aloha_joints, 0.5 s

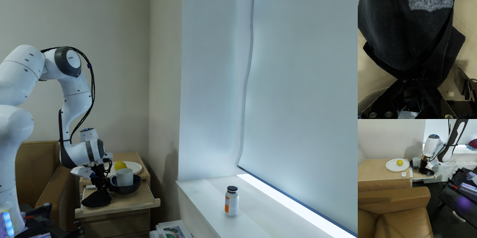R joints 28 40 -14 -133 -41 187 55, 485 178 23, 22 2 -98, -4 100 1, 39. Camera -204 -846 553, 79 61 -13, 61 -79 0
[0.496, 0.699, -0.243, -2.328, -0.708, 3.271, 0.964, 0.46]

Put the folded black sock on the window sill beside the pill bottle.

[0.532, 0.725, -0.271, -2.312, -0.696, 3.284, 0.976, 0.46]
